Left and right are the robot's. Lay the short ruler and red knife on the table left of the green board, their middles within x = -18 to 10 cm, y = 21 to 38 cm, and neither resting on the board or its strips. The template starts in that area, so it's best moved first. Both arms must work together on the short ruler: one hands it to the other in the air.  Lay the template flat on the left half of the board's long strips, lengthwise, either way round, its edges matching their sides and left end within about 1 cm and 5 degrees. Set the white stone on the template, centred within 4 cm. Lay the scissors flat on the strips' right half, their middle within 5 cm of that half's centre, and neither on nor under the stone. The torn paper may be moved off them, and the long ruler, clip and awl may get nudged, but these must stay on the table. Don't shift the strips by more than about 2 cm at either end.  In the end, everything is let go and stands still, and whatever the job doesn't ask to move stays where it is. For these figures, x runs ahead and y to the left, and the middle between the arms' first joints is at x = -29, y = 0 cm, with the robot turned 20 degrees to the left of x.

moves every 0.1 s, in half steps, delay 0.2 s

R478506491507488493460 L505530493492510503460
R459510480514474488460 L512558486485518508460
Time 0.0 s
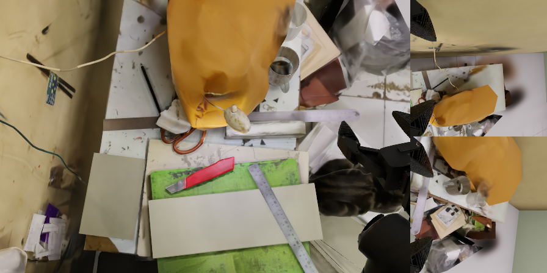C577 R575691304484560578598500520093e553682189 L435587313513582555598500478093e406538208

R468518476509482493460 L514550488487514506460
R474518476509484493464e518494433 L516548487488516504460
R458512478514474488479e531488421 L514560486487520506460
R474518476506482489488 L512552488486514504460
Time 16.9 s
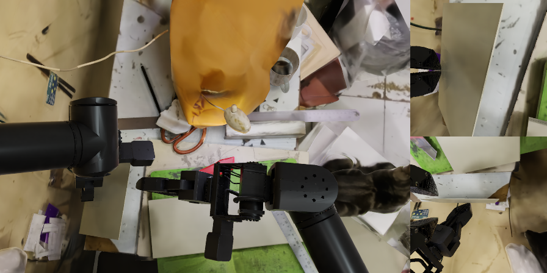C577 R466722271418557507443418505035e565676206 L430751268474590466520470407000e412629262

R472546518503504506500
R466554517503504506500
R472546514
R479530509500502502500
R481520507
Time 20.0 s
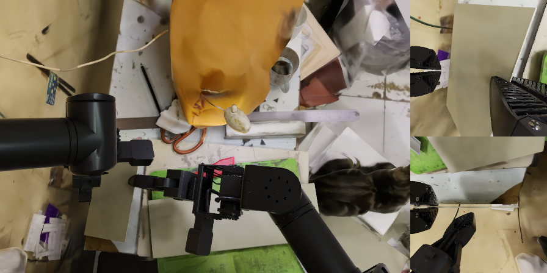C577 R459732276415551514449414506002e563675208 L430743268473590465520470407000e411624263

R529496465502518514499 L509454533e518454509
R532486473507524517499 L512446537e524448509
R529500463502518512499 L506452540
R529498465502520512499 L499478522
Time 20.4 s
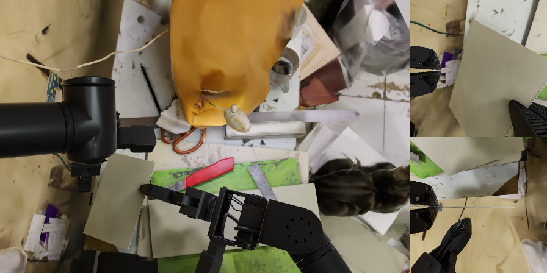C577 R466728270413540529461408510002e571676192 L433733273474590464520469407000e412616264

R538494470506530515499 L495496505
R544504455504534514499 L496498503
R542504453502534512499 L496498503
R543504461503534510499 L496498503
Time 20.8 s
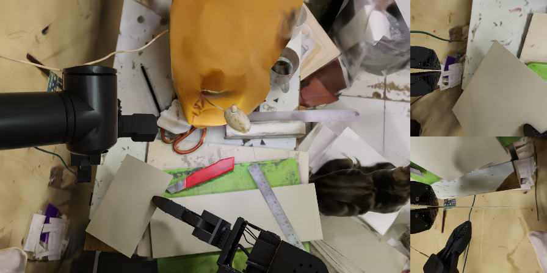C577 R473727265416530546473405512002e574674174 L434729276474590465520470407000e414612265

R543506463503536510499 L496498503
R541508463503536508499 L496498503
R541508465503536506499
R542508467503536506499
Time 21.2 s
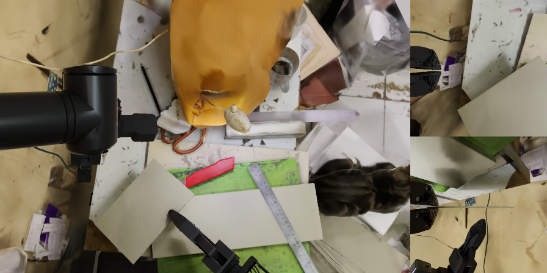C577 R482728259429522567483402514002e571669155 L434729276474590465520470407000e413612265

R542508469503538506499
R539514466503538504499
R539516466501538504499e451482455
R537520464498538502499e452484463
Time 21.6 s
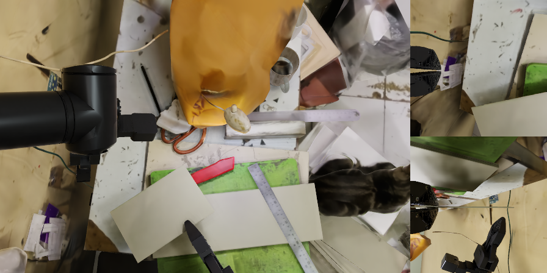C577 R491728254449517584491401514002e563665141 L433728276474590465520470407000e413612265

R527520464498534502499
R512514472498520500499
R511514478498516500499
R518512483498520500499e486500498
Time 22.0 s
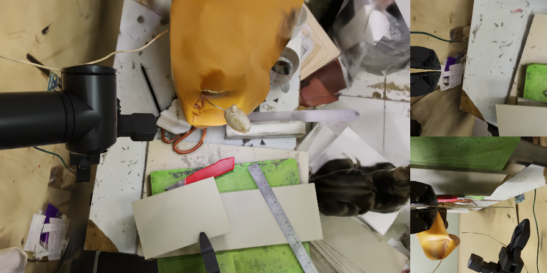C577 R498731248471516594496401515002e553662133 L433728276474590465520470407000e413612265

R513514482496518501499e490504501
R502508486500512500499
R505506491500510500499
R503510493e505508509
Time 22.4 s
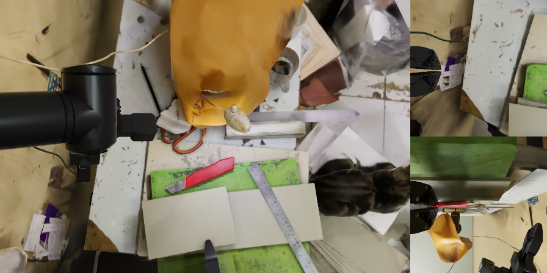C577 R502733244483517597498401517002e549662132 L433728276474590466520470407000e413612265

R503512493500504500499e514512514
R498510498
R498510498500502500499
R502510500
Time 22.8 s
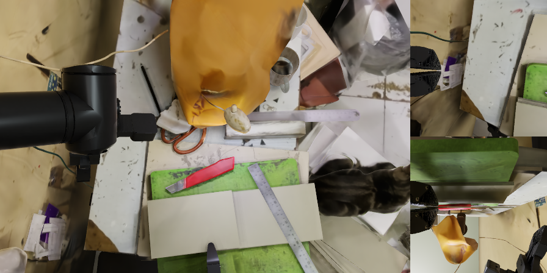C577 R503735243487517598498401517002e549663133 L433728276474590466520470407000e413612265

R502506500e506508511
Re510508511
R496500503
hold
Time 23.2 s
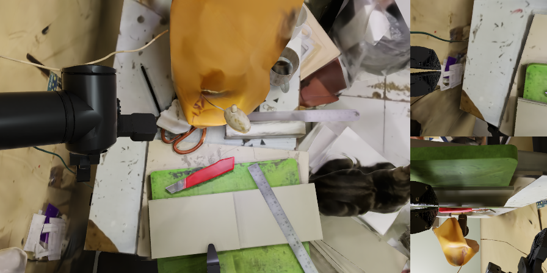C577 R503737242489518598499402518002e549664134 L433728276474590466520470407000e413612265

hold
hold
R500494502500502500521 L500500500500502500540
R500490500500502500521 L500500500500502500540
R496488501494486503517 L502500500500500500540
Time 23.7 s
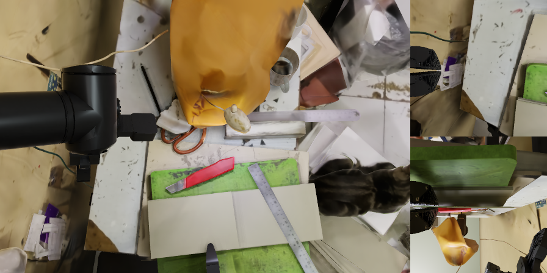C577 R503737243489517598498402517003e551664135 L433728276474590466520470407003e413612265

R494494499487470506507e599486515 L502500500500500500522
R500492502487464506500e617482527 L502500500500500500510
R493488505487462508500
R497490507481470507500
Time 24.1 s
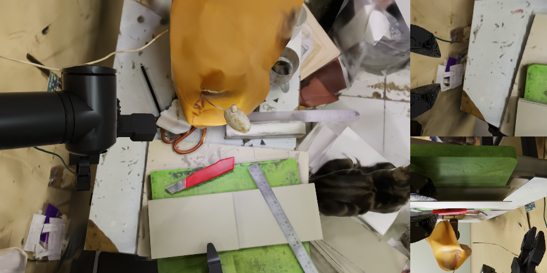C577 R502736242476523594499403524021e561662136 L433728276473590466520471407045e413612265

R501494508474478504500
R497494505468484503500
R499496504466488501500
R500494498470490502500
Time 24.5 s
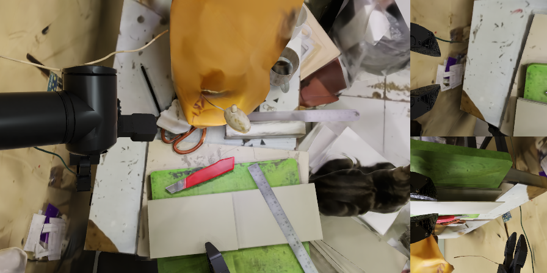C577 R501737242457538582497409541021e578658142 L433728276473590466520470407046e413612265

R501494494474492502500
R504496485484496500500
R501494478494498501500
R513498476493490493500
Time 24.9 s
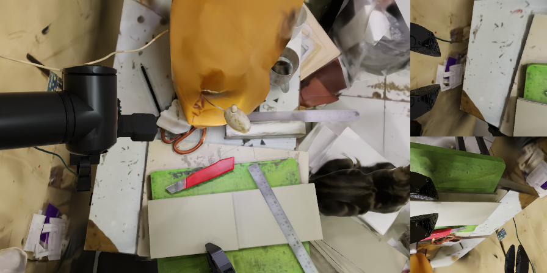C577 R501737241452554569494419559021e586654146 L433728276473590466520471407046e413612265

R524496486494480487500
R537490507497472482500
R541490514497468480500
R543486520497466478500 L522502501505498495500
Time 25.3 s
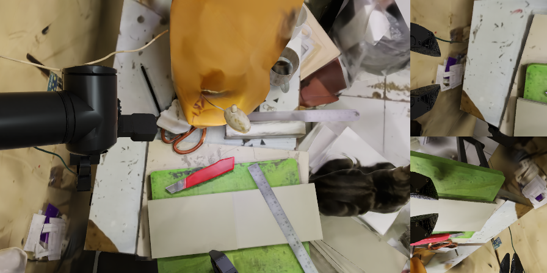C577 R504737236449560561484423562021e592649149 L433728276473590466520471407046e413612265

R541488516497466478500 L542502500508494489500
R541490514499466480500 L552500498510494484500
R538492510499466480500 L550500498510492486500
R540494510497466478500 L552500496510492486500
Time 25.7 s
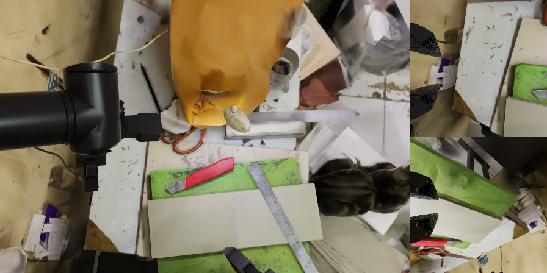C577 R512736238445570546458430558021e603642161 L438729277478593470521474406046e412613265

R538492508497466478500 L552502498510494486500
R540494510499466478500 L552502498510494486500e494496499
R540496508499468478500 L552500498510492486500e496494501
R540498508497468478500 L547498503512494486500
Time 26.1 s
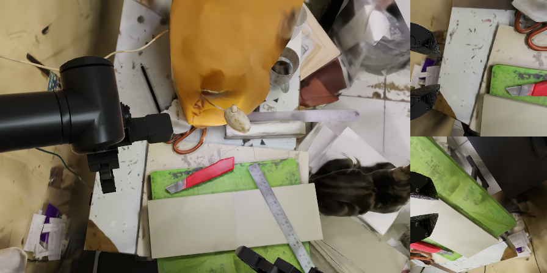C577 R519735238447579530435439546021e609635172 L449729277488596476523479405046e410615264

R539496506497466480500 L549498503510494486500
R540496508499468480500 L550502497508494487500
R542498508499468478500 L552502498510492486500
R537498507497468478500 L550500498510492486500
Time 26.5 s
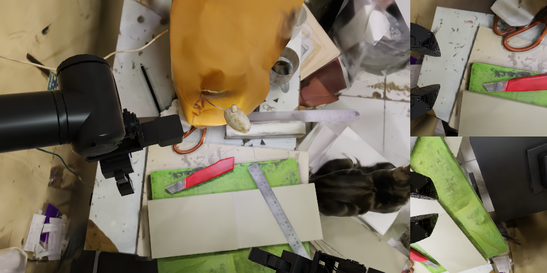C577 R527735237454587515418452530021e611633179 L459729277498599484526485405046e408616264

R536498509497468480500 L550500498510494486500e491504497
R534496509497468480500 L552500498510494486500e494502499
R536498509497468480500 L546502499512494486500
R534496509499468480500 L546502499512494486500
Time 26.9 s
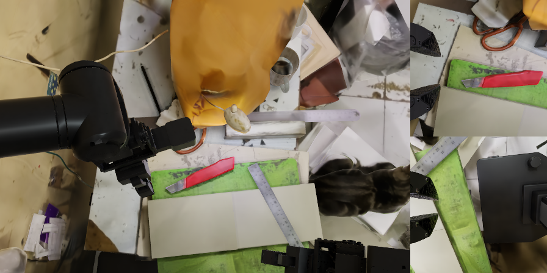C577 R535735236466594502406466510021e609637184 L470729277508599492530489405046e407619263

R535498507499468480500 L548502495508492487500
R533498503497468480500 L550502497508492487500
R535498505495468481500 L550502498510494486500
R517498506499480490500 L530500496507496491500
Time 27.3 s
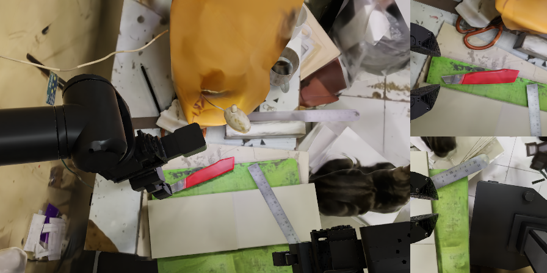C577 R543735235481598493403480487021e607642191 L480730278518598500534494406046e406621262

R515498508499484490500 L525500494505496493500
R522500499498480486500 L528500500507496493500
R521500503498480488500 L532500497505496491500
R512500500499488494500 L519500495501498494500
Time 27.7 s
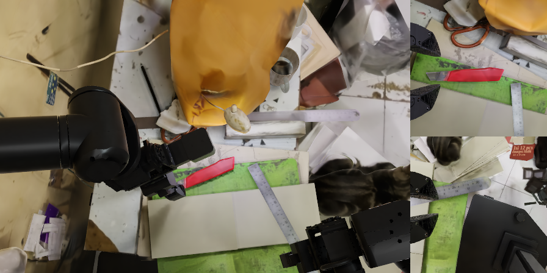C577 R548735235493599488405490472021e604645197 L486730278524597507537498407046e405624262

R510500502499490494500 L516500498503498495500
R512500500499488492500 L516500500503498495500
R508500501499490494500 L516502496503498495500e502498502
R508500501499492494500 L514500498
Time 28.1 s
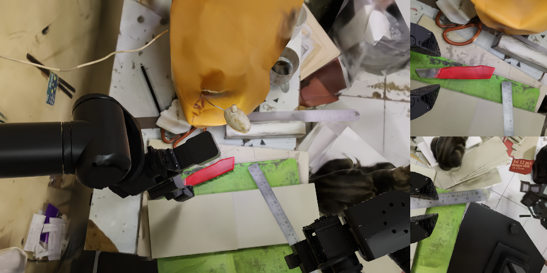C577 R551735235500599487407495463021e603646201 L491730278527596510539499408046e406626261

R510500500499492494500e501490518 L510500499502500498500
R508500501497490494500e501488520 L512498502503498495500
R512498502499490494500 L512500502
R506498501500494498500 L506502499
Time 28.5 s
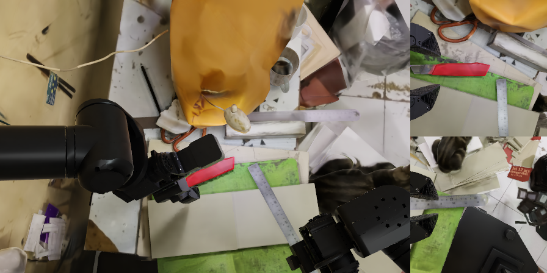C577 R552735235503599486409497458021e602646203 L493730277529595511540499408046e406626262

hold
hold
hold
hold
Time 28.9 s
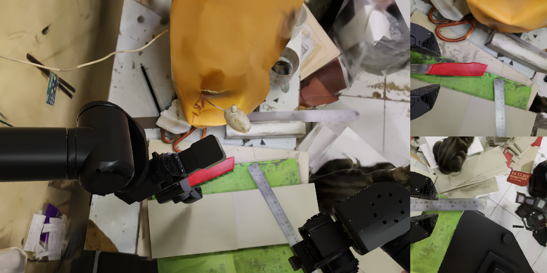C577 R553734235506599485411499454021e602646205 L495730277530594513541499409046e407627261

R504518499500500498528 L509520505
R506532497500500498528 L515536508502498500500
R503534491500500500522 L514542502
R503522493500500500508 L508532501
R501516496e503494504 L506526501
